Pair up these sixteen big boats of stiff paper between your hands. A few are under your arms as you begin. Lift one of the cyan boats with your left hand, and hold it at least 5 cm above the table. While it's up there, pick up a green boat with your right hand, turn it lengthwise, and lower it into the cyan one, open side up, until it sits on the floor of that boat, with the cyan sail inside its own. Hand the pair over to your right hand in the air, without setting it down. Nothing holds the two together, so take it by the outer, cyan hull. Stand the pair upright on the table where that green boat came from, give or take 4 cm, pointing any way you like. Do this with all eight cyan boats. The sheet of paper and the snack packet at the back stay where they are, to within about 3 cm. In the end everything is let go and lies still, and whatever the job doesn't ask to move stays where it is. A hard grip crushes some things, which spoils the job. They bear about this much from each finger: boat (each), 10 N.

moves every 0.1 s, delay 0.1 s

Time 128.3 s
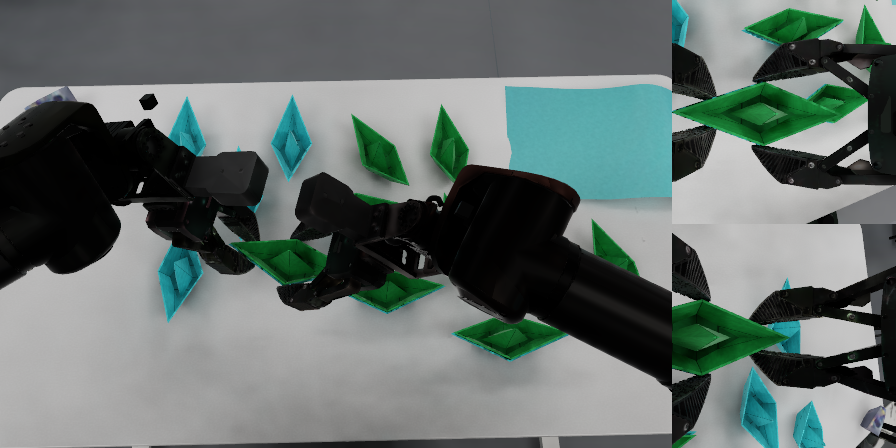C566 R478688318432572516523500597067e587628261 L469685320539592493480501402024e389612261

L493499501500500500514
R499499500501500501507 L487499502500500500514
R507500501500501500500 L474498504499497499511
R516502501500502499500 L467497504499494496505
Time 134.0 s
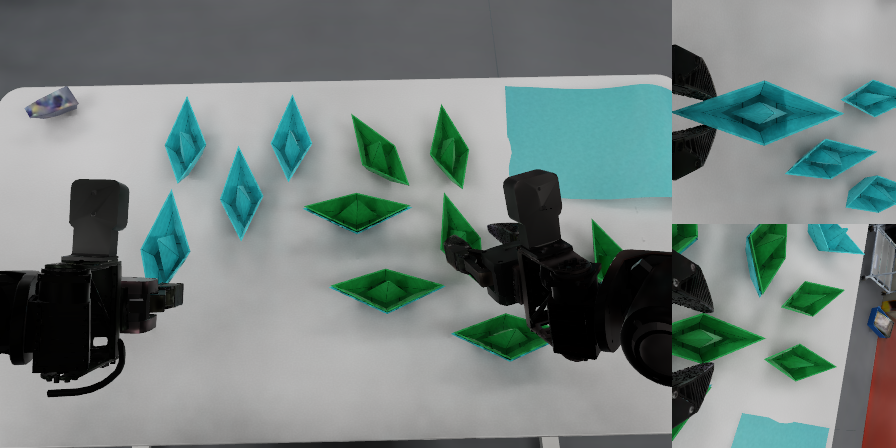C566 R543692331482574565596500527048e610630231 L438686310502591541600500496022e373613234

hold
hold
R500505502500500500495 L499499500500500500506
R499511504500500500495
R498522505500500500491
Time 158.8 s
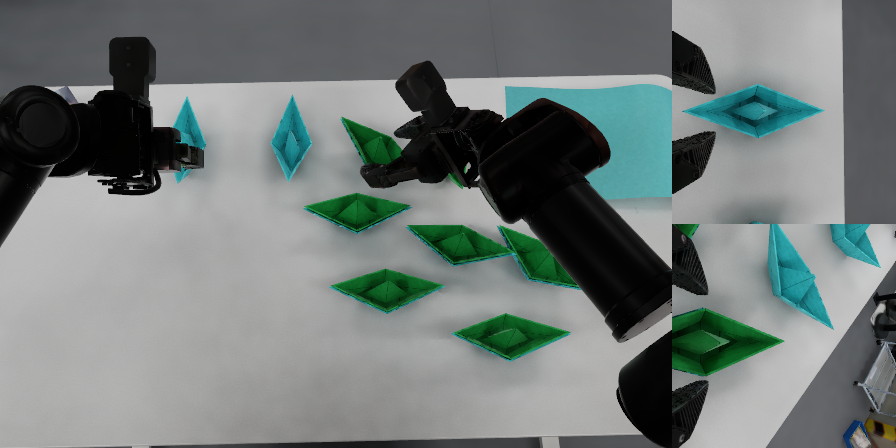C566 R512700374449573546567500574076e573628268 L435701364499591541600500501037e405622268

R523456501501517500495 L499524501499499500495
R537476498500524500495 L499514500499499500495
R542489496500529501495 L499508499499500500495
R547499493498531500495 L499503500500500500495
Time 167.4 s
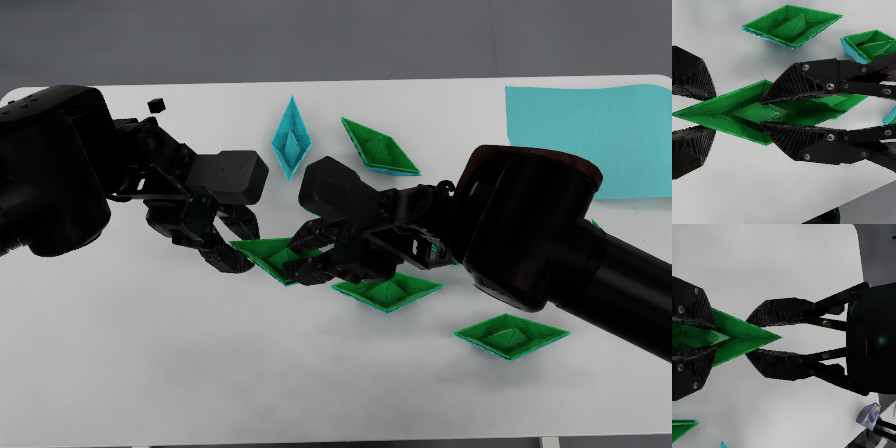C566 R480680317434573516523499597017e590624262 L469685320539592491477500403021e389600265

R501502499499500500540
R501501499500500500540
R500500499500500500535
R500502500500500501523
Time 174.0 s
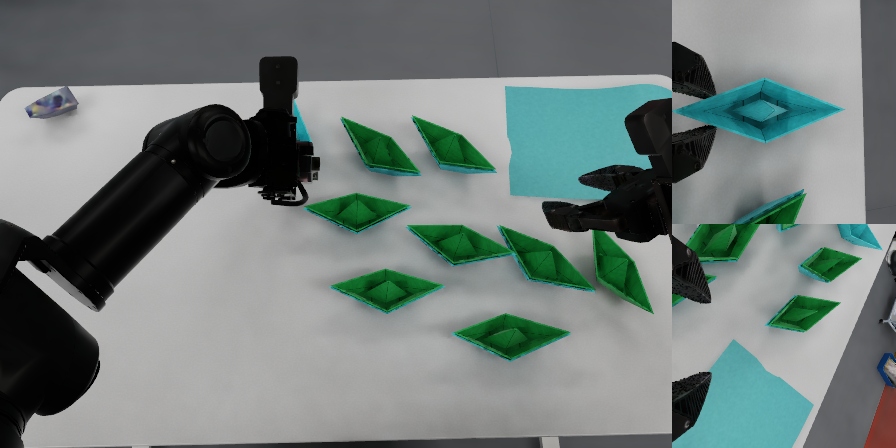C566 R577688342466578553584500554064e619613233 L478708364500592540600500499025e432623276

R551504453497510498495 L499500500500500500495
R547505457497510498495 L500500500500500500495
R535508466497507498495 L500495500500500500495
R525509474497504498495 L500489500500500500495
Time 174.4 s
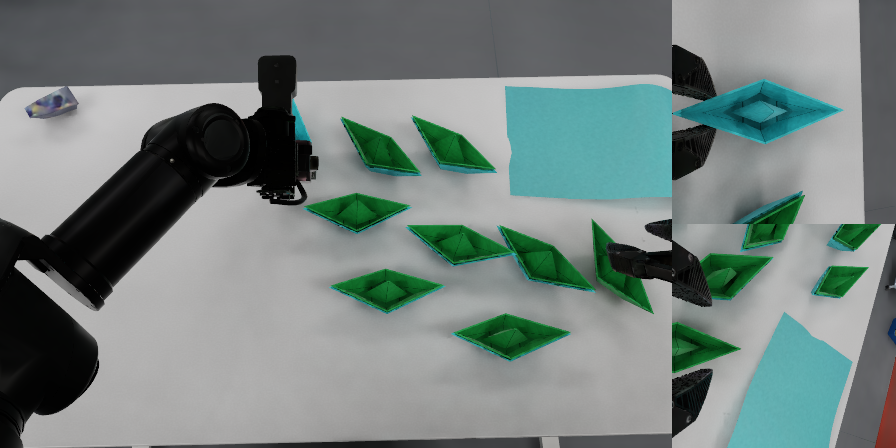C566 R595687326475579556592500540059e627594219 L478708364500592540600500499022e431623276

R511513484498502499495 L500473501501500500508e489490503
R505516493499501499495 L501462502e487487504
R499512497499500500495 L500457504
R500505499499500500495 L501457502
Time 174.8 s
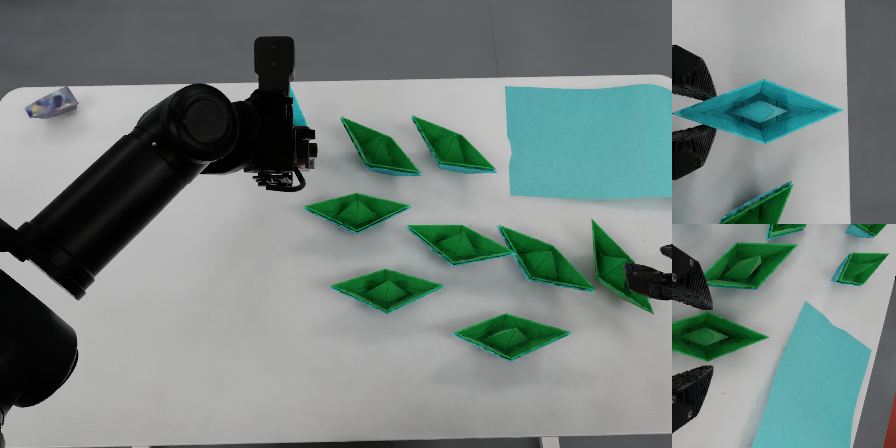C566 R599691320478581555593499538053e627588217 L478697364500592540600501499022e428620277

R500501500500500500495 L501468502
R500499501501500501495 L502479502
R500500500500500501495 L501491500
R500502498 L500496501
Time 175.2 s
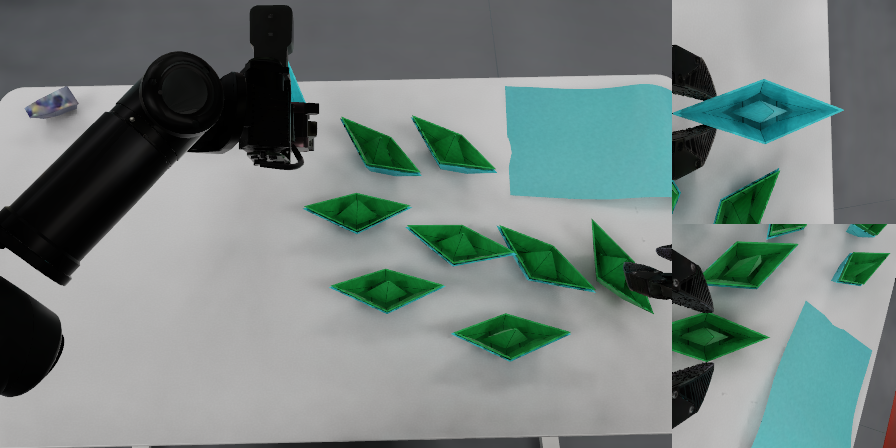C566 R600692321478580555593499538047e627589217 L478686364500591540600500499022e426617278

hold
R499499501
hold
hold
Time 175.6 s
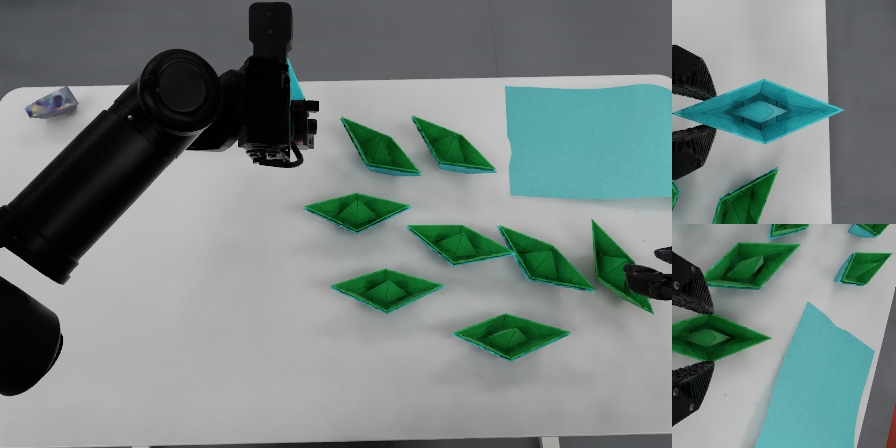C566 R599692320478581555593500538045e627590217 L478685365500591541600500499022e426617278

hold
R500505502500501500495 L500500500500500500506
R499511504500501500495
R497522507500500500491
R496528510501501500491
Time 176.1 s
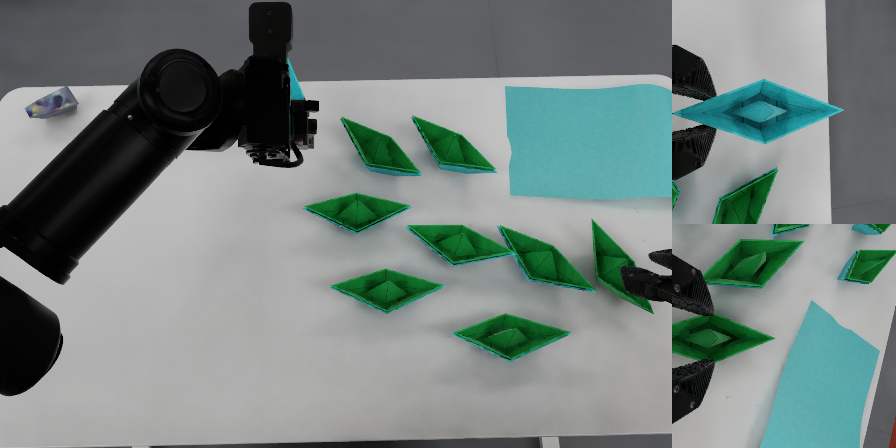C566 R599696321478581554593500537041e627594217 L478685365500591541600500499022e426617278

R495526507500501501491
R497522503500501500491
R499513503500500500491
R499507501500500500491
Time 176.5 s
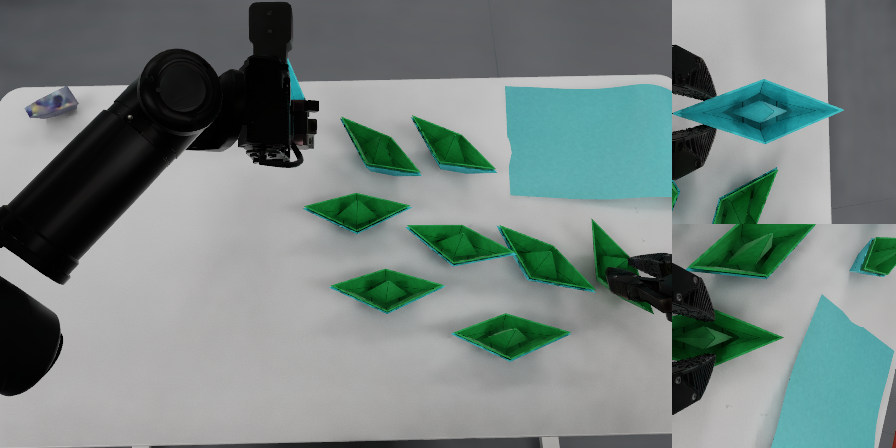C566 R598706323478581555593500537030e625605218 L478685365500591541600500499022e426617278

R501502502501500500491
R500501501500500500491
R500502499499500500491
R499500500500500500492
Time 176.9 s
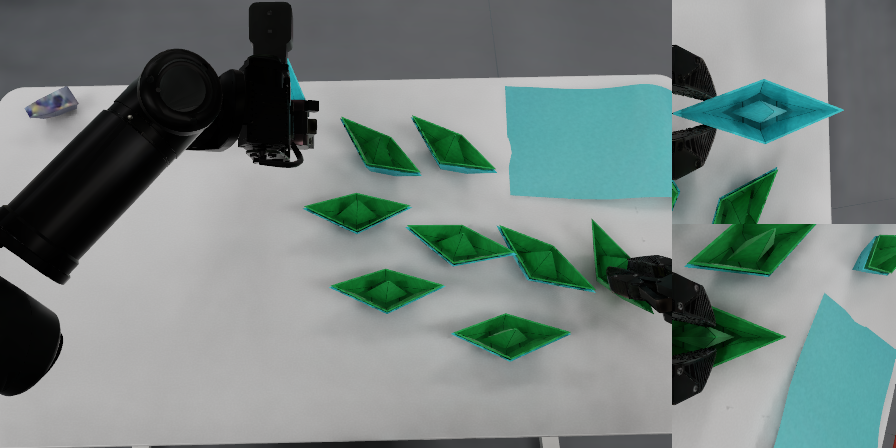C566 R598707323478581555593500537020e625606219 L478685365500591541600500499022e426617278

R500499501501500500495
hold
R500493498 L499500498500503500500
R500485499499500500506 L499500495500506500500
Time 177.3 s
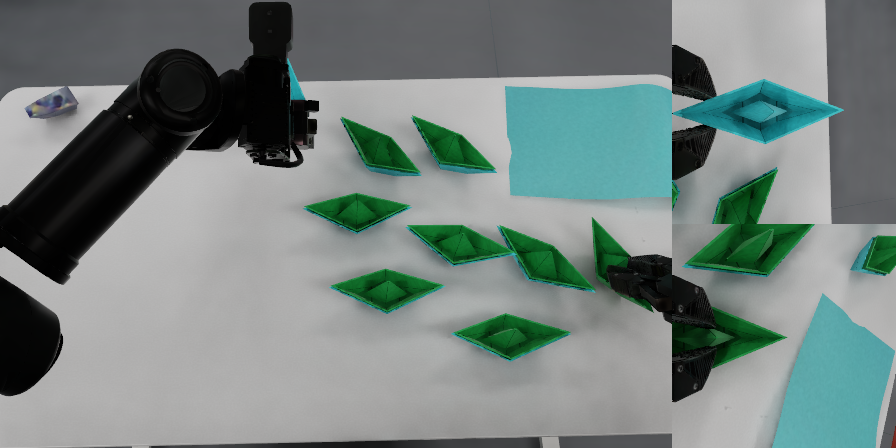C566 R598706323478581555593500537018e625605219 L478685364501591541600500498022e425617278

R500464501 L497500489500513501500
R500445504 L497499484500520500500
R493429505503497498500 L494499479500525501500
R483425502502495498500 L493499475500529501500
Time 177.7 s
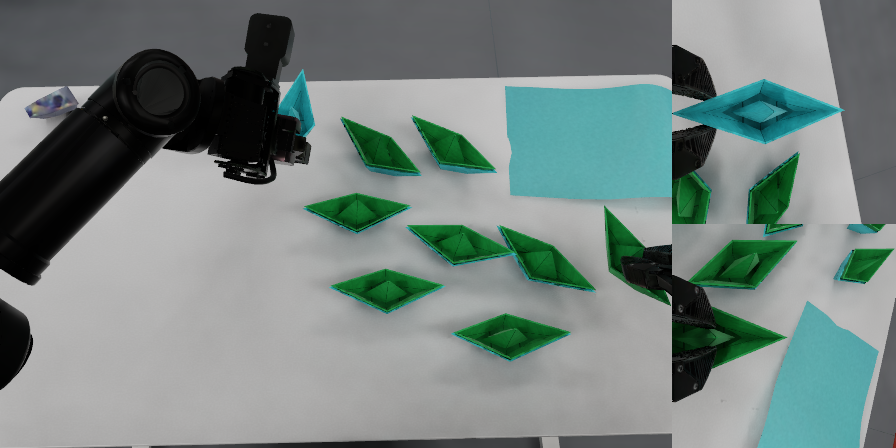C566 R597691322478581554593501537018e627594218 L477686359510592539597499476022e419615277

R462432500502489499500 L495499474500531501500
R446440500502485500500 L493498474500530501500
R430460497501483501500 L494498473501530501500
R423474499503482501500 L493499473501531501500
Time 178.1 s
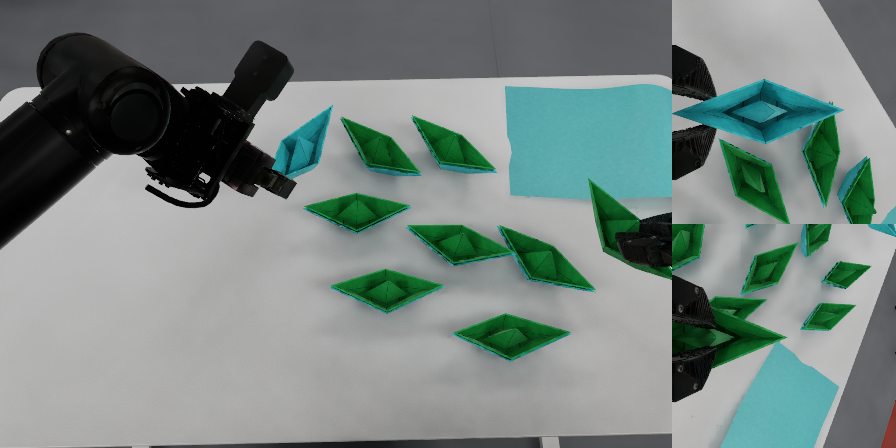C566 R579667320470583548584500554018e626589220 L475685347528591529573499432022e407608275

R417485499503481503500e481573534 L494500472500531502500
R418488499503480502500e474557542 L494500472501531502500
R417491498502480503500 L494501472501531501500
R418494496501480502500 L492502471500531501500
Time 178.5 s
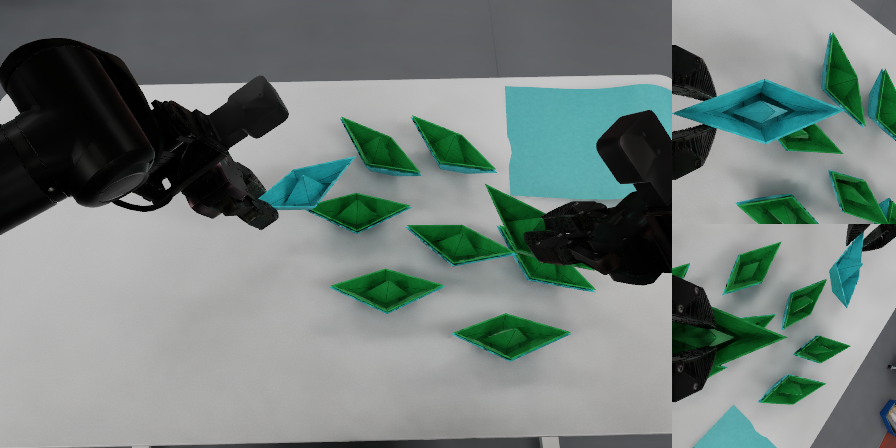C566 R547664319457581539567500574018e618611234 L472685335538591515535500406022e397601271

R420495495501480501500 L493502471500531501500
R420495494501480501500e466506547 L492502471500530501500
R421496493501481501500e464499546 L493502475500526501500
R423498494501481500500 L494502479500523501500
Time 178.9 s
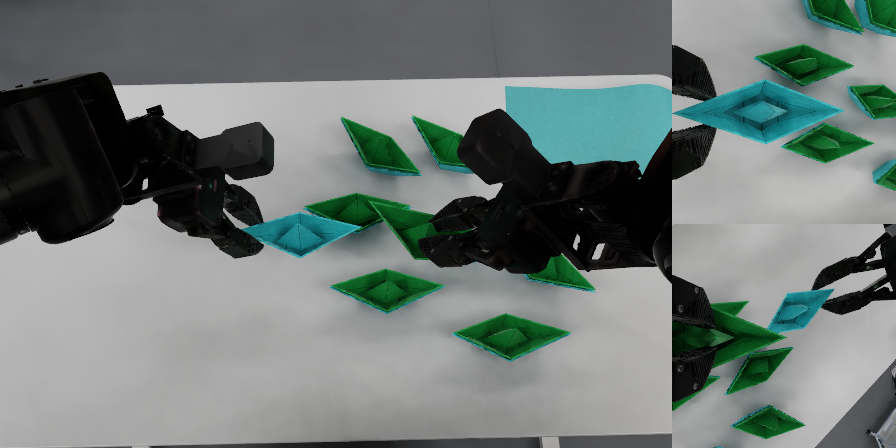C566 R515664318447581526544500590018e605617253 L470685324540592498493501400021e391596268

R430498494501482500500 L496501486500516501500
R437498494501484500500 L496501492500509501500e498504497
R456499497500489500500 L498500497500504500500e498505498
R471501498500493500500 L501501498
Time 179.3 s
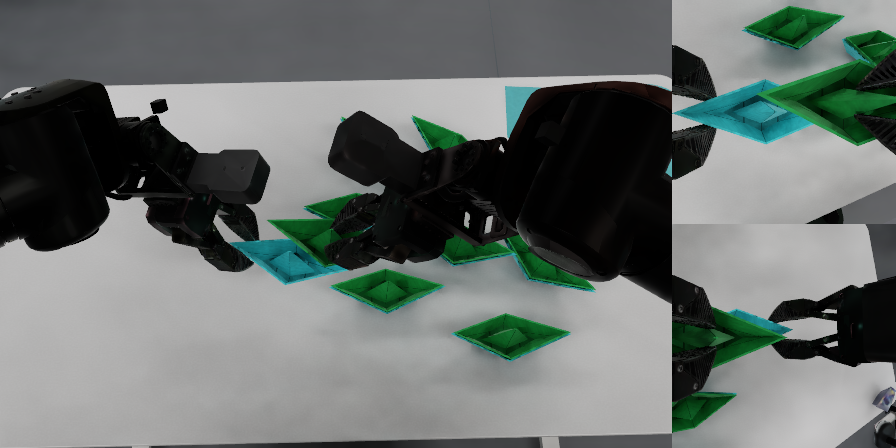C566 R490664316443581514523500597018e591616266 L468685320538592491477501403021e390596266

R482506502
R483509502e491497506
R486515503e493499504
R489518504
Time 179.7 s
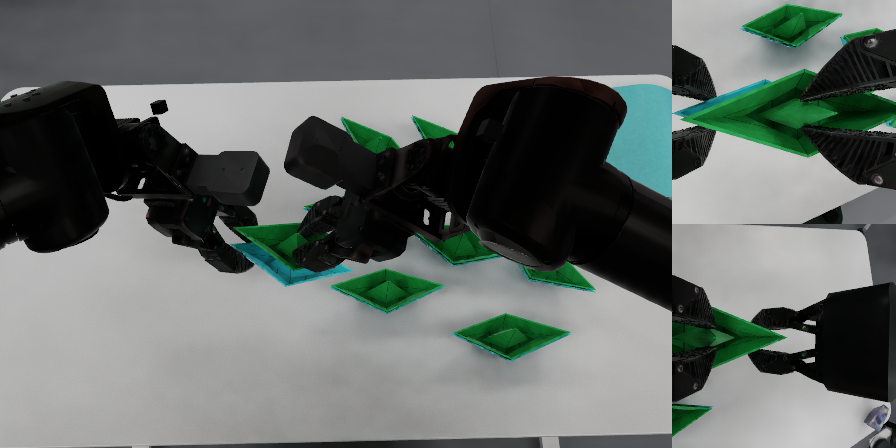C566 R484667316443581513521500598018e586615270 L468685320538592491476501403021e390596266

R492517502
R494514499
R497508500
R498503500
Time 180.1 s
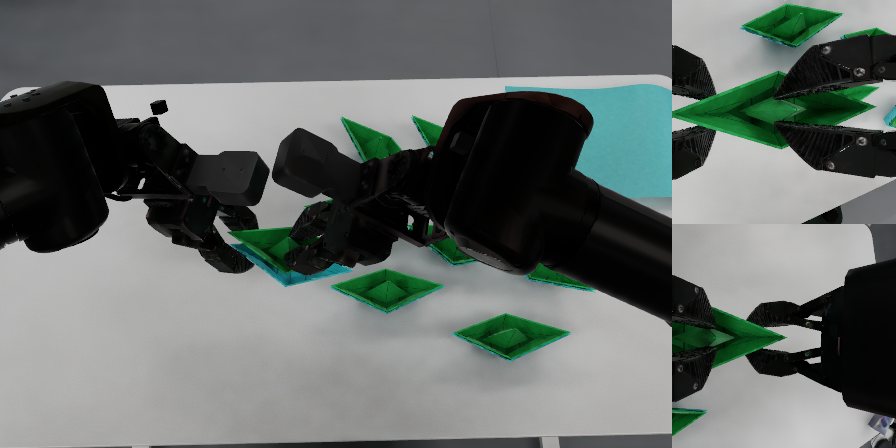C566 R482673317443581513521500598018e584616270 L468685320538592491476501403021e390596266

hold
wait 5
R500503500
R500506500500501501500
R500512499
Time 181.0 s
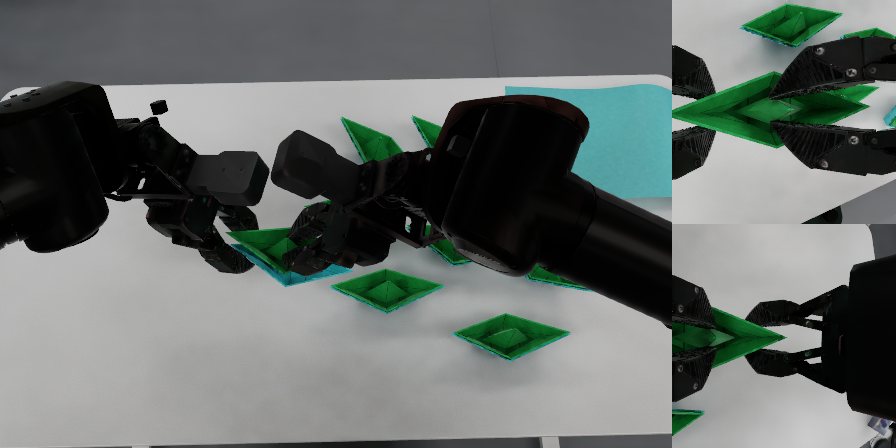C566 R481674317442581513521500598018e584618269 L468685320538592491476501403021e390596266

R500517499500502502500
R501516499
R502515498
R501508500
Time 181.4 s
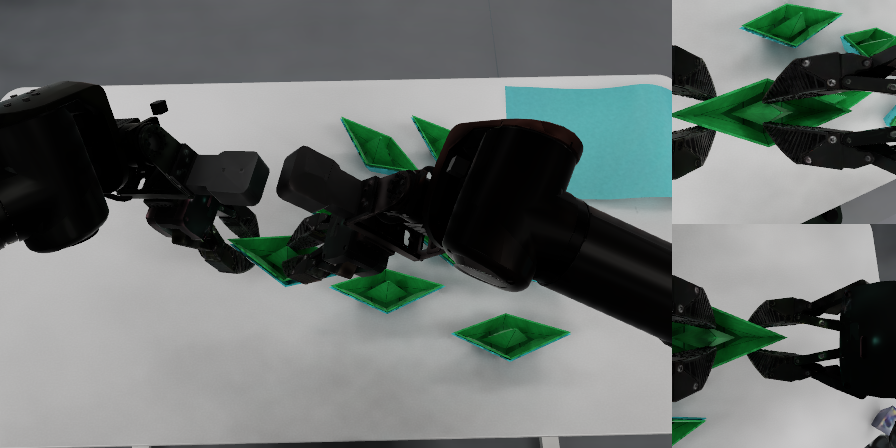C566 R481680317441579514523500597018e585621268 L468685320538592491476501403021e390596266

R501505500
R501502500
R501502500
R501501500500500500540
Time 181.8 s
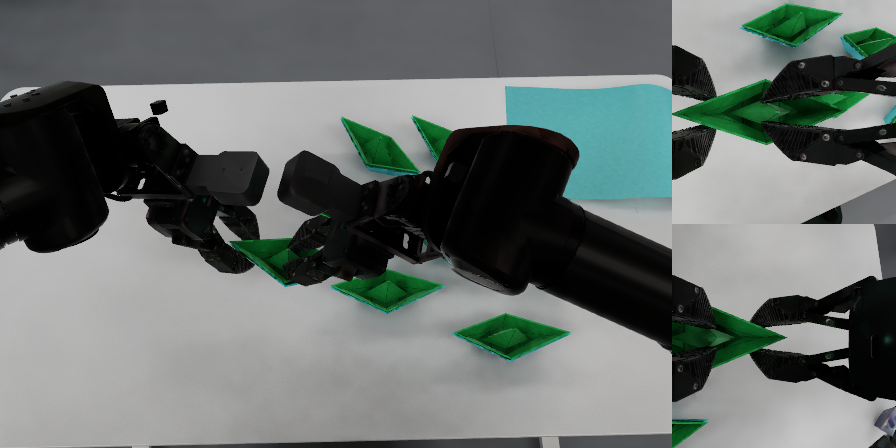C566 R481681317441579514523500597018e585621267 L468685320538592491476500403021e390596266

R501501500500500500540
R501501500500500500540
R501501500500500500534
R500501500500500502522
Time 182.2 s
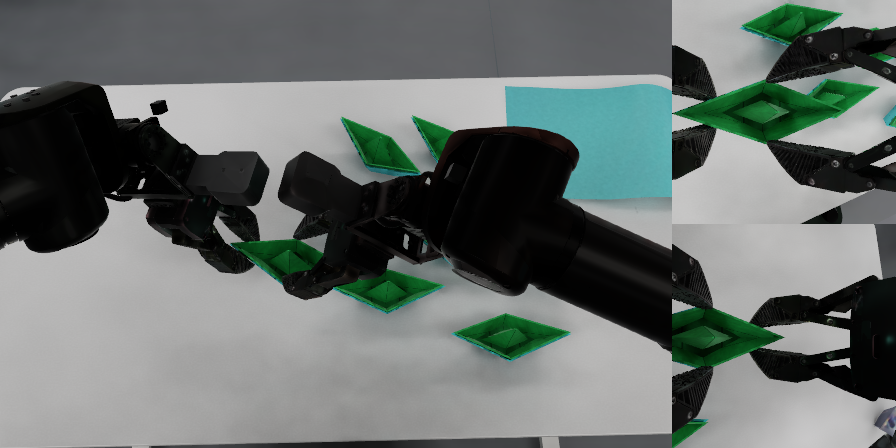C566 R481681317441579514523500597059e586621267 L468685320538592491476500403021e390596266

R499502500501500505513
R497509500501500507505
R494514500501500509500
R494518499500500506500
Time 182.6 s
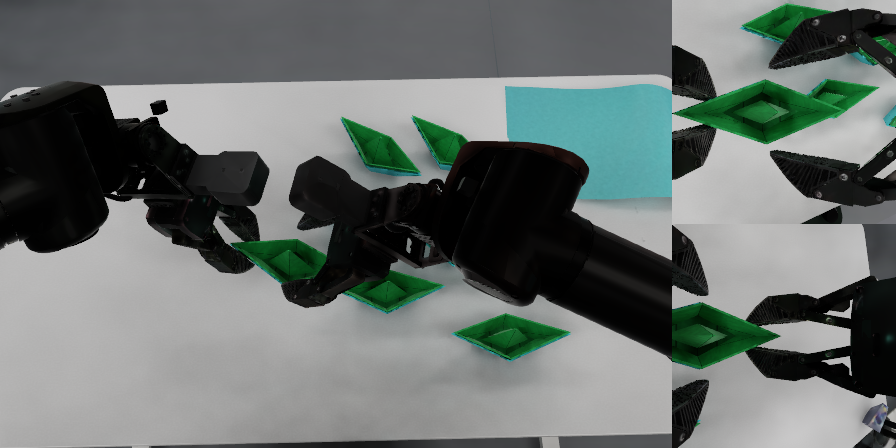C566 R479682318435574516523499597077e588624264 L468685320538592491476500403021e390596266

R495520499500500503500
R495510500500500502495
R498504498500500501495
R498499500500500501491
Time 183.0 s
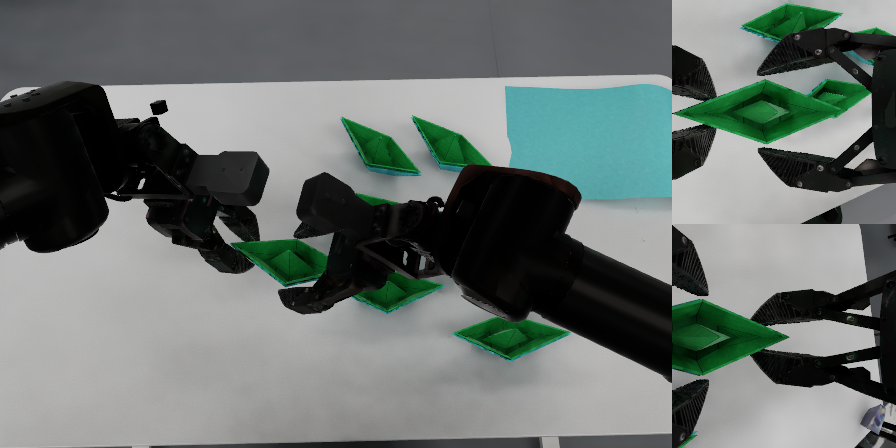C566 R478688318432571516523500597075e588627261 L468685320538592491476500403021e390596266

R499499500500500501491
R499499501500500500492
R499498501500500500495
R499498501
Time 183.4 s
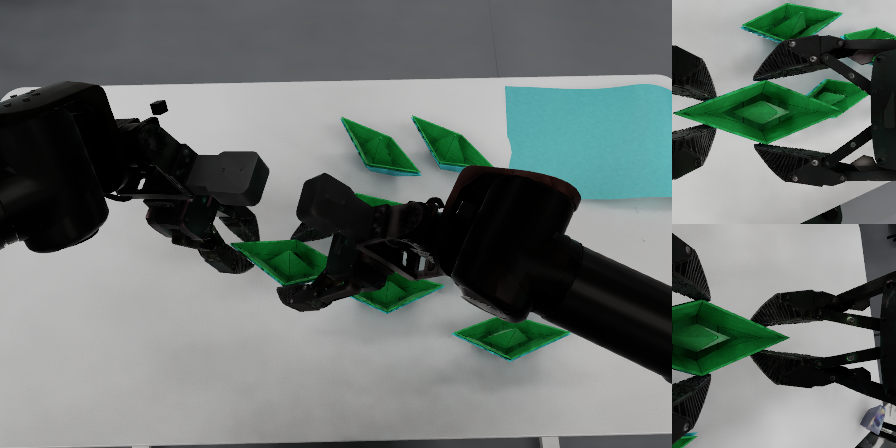C566 R478688318432571516523500597067e588627261 L468685320538592491476500403021e390596266

R499498501
R499498501
R499498501501500501507
hold
hold
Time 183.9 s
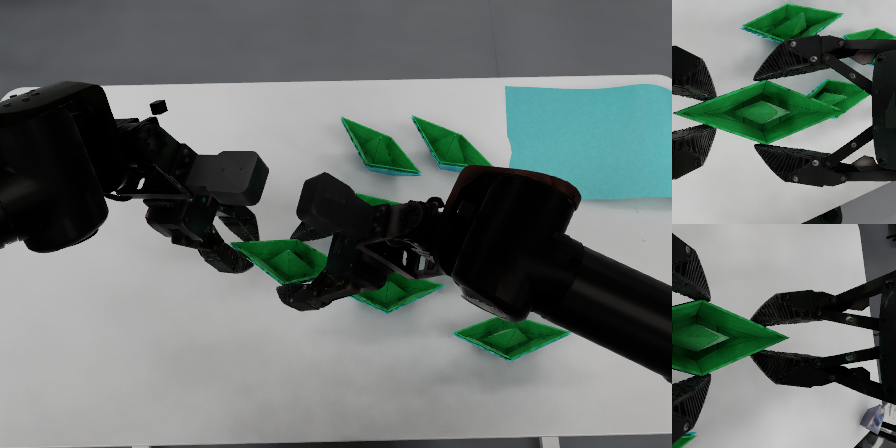C566 R478688318431571516523500597067e588627261 L468685320538592491477501403021e390596266

hold
hold
L495499500500500500524
L490499502500500500524
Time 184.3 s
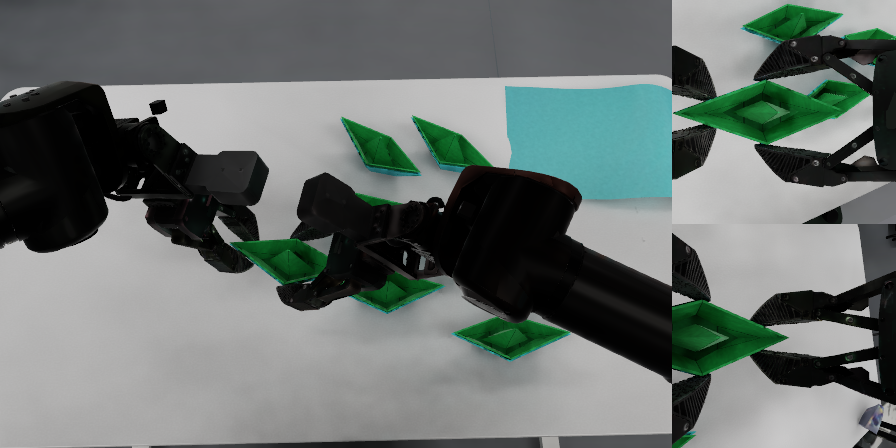C566 R477688318431570517523500597067e589627261 L468685320539592491476500403026e389596266

R509502500 L479498505500500501518
R518503501499501499500 L471498507500499501507
R538503503499503499500 L475493507
R552501503499505499500 L484489504
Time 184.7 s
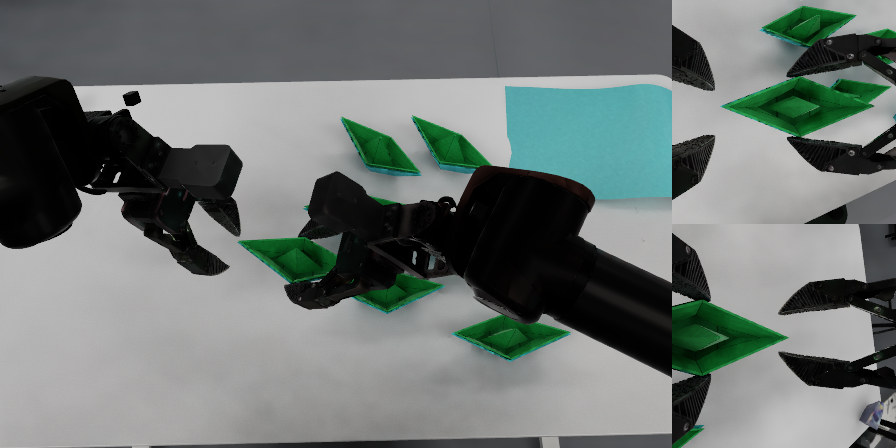C566 R482687318431570517524500597067e592626259 L460684322538592491476500403044e387595264

R569503505499506498500 L493485503
R574502505500506499500 L497485502
R579504506500506499500 L500491502
R578505504499506499500e534482463 L500496502
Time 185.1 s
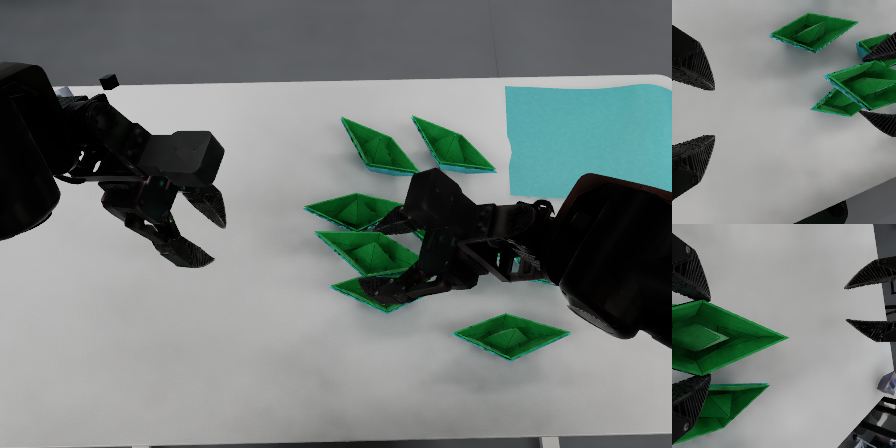C566 R508687320433570523531499595067e608619248 L458679322538592491477500403044e385593262

R579504506499507498500e529482465 L499499500
R579504506498507499500
R580504506499507499500
R581505506499507498500
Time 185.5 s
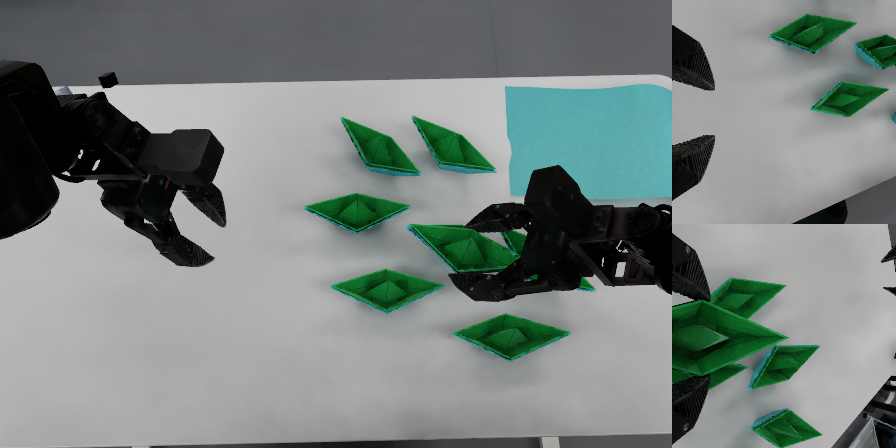C566 R543687322435571528540500592067e620610233 L458679322538592491477500403044e385593262

R580505505498507498500
R580504506499507499500
R579505506499507499500
R579507505499508498500
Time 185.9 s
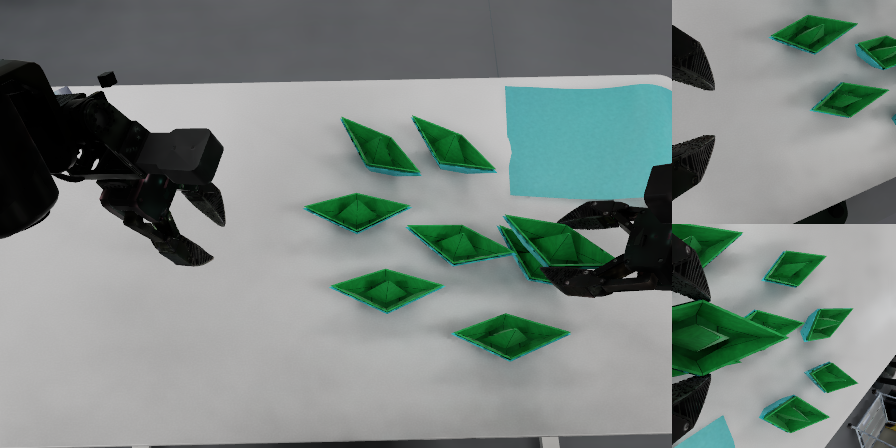C566 R569687323437571532546500589067e624604227 L457679322538592491477500403044e385593262

R565519505499506498500
R553531503499505499500
R529543500498503500500
R516551497e485536508
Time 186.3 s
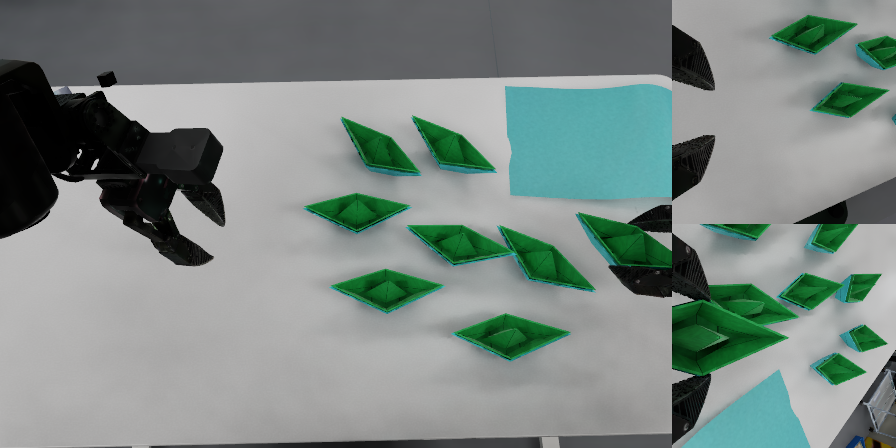C566 R593695325441572537552499585067e623606226 L457679322538592491477500403044e385593262

R504542497e486532506
R503530497
R503516499
R502509498
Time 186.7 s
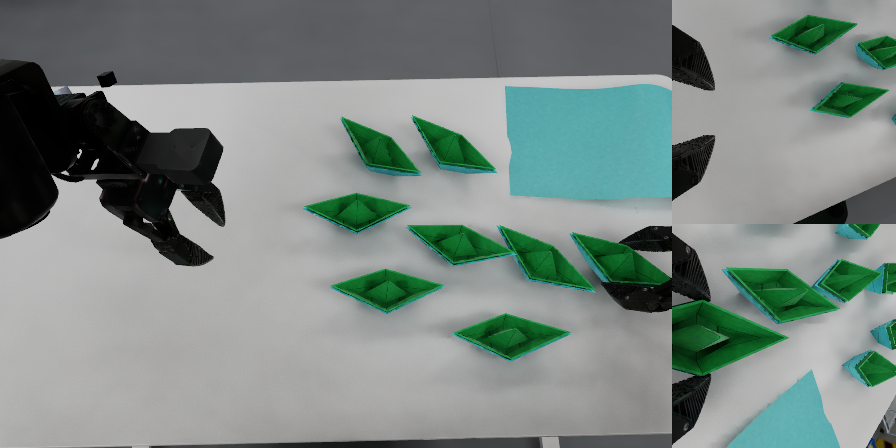C566 R595709325441572536553500585067e618617230 L457679322538592491477500403044e385593262

R501505498500500500514
R501504498499500500512
R502503498499501500509
R502502498
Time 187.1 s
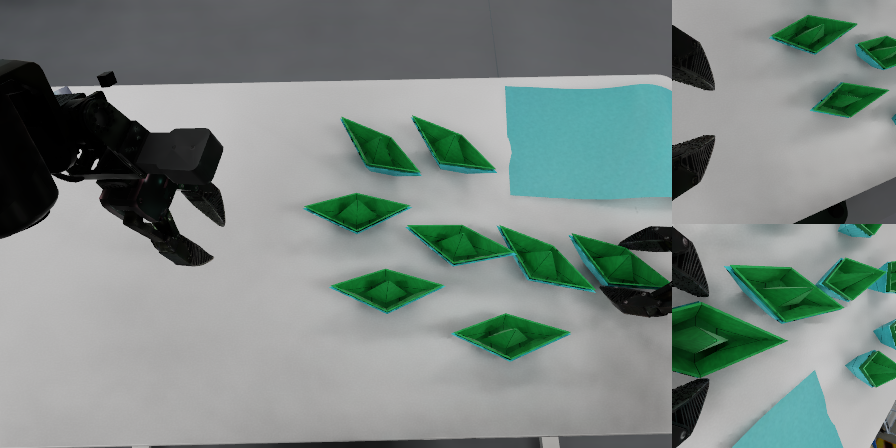C566 R595710325441572537553500585077e618618230 L457679322538592491477500403044e385593262

R502501498
R501501498
R501501499
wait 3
R501492499
R501484500
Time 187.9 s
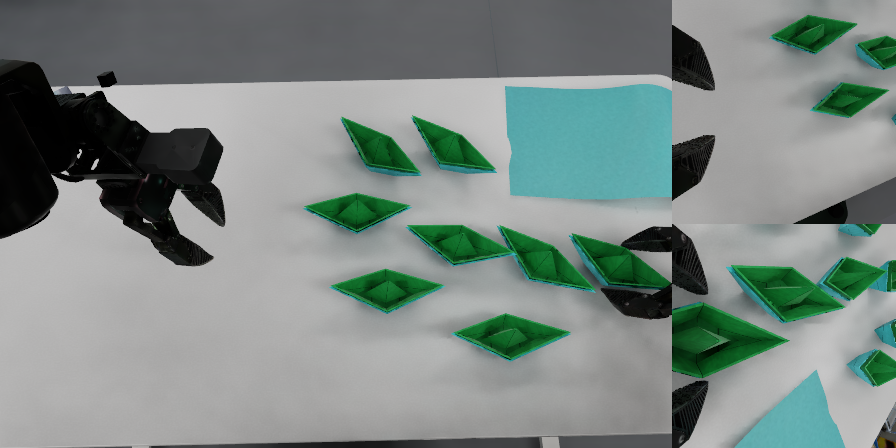C566 R595710324441572536553501585079e619616229 L457679322538592491477500403044e385593262

R500464501
R499448502
R503447501
R505455500
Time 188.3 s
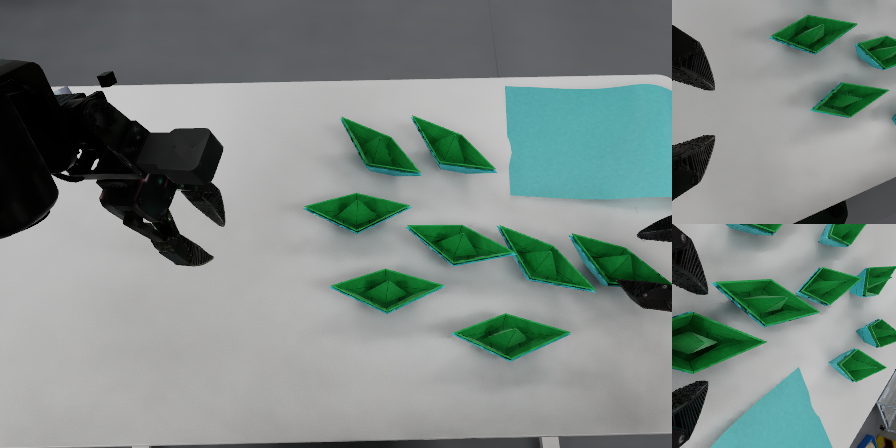C566 R596696324441572536554502584079e623608225 L457679322538592491477500403044e385593262

R516463492
R526466487
R526477487
R518485490
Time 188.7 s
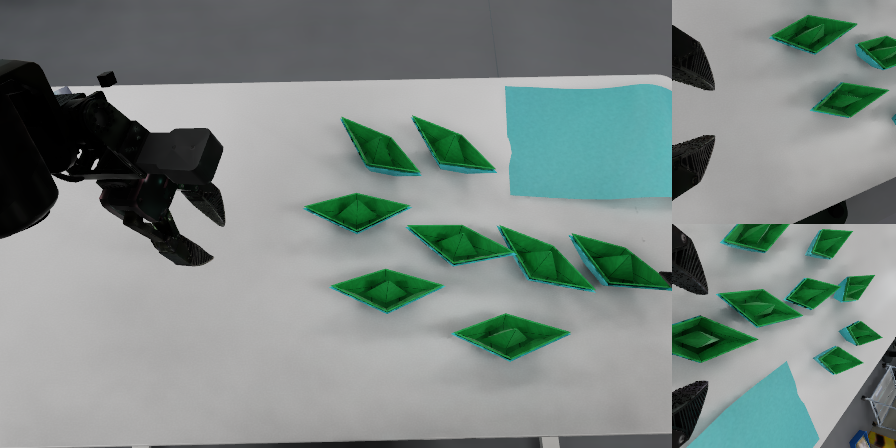C566 R603682320441572537554501584079e626597221 L457679322538592491477500403044e385593262

R508493494
R503498498
hold
hold
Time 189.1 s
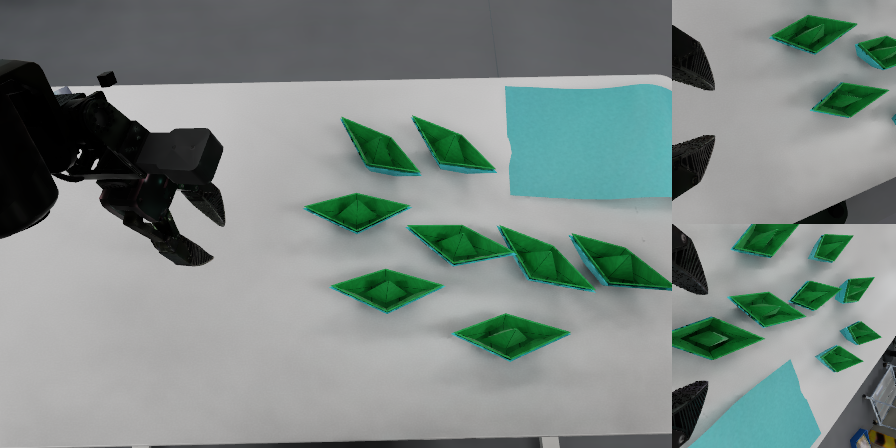C566 R606679318441572537554500584079e627593219 L457679322538592491477500403044e385593262

hold
hold
hold
hold
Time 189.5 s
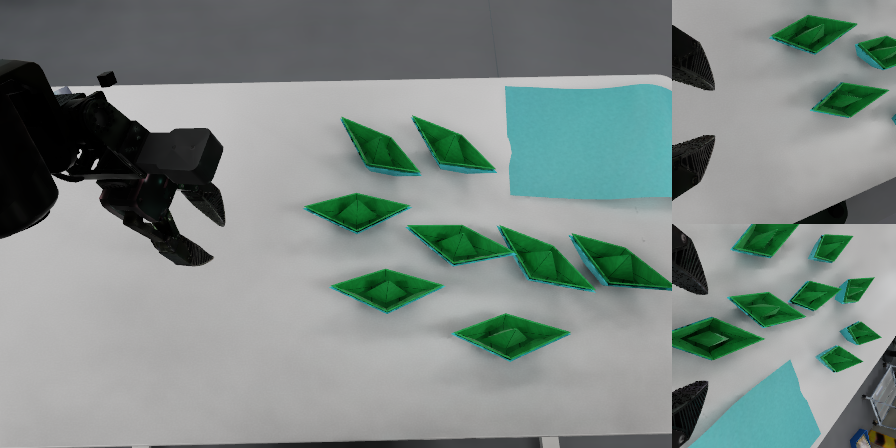C566 R606679318441572537553500585079e627593219 L457679322538592491477500403044e385593262

hold
hold
hold
hold
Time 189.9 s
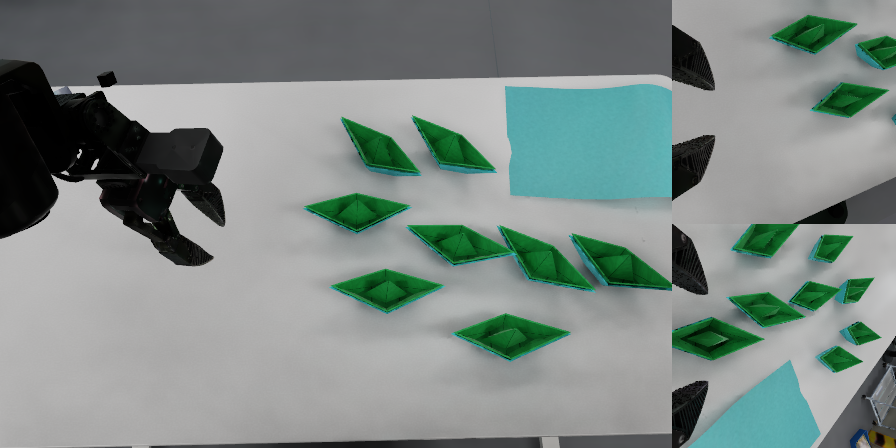C566 R606679318441572537553500585079e627593219 L457679322538592491477500403044e385593262

hold
hold
hold
hold
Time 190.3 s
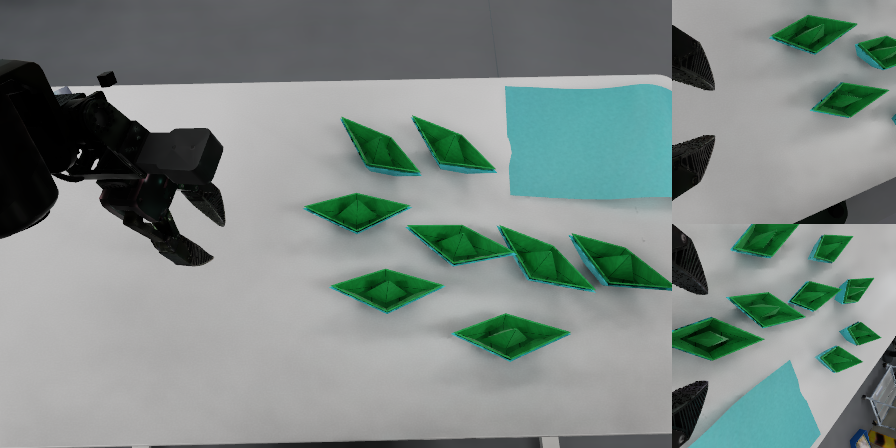C566 R606679318441572537553500585079e627593219 L457679322538592491477500403044e385593262

done
